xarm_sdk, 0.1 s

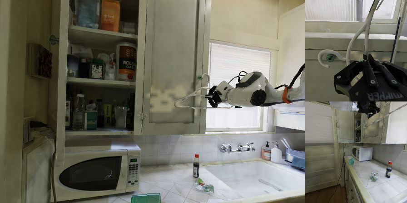R 691 -293 593, 95 -32 3, 2 -2 -100, 6. Camera 104 509 558, 83 -55 -1, -55 -83 4
arm.set_servo_cartesian([690.8, -292.7, 593.2, -88.4, -0.7, -108.6])
arm.set_gripper_position(65)

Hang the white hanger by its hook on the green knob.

arm.set_servo_cartesian([697.0, -287.9, 603.0, -88.3, -1.0, -108.9])
arm.set_gripper_position(0)
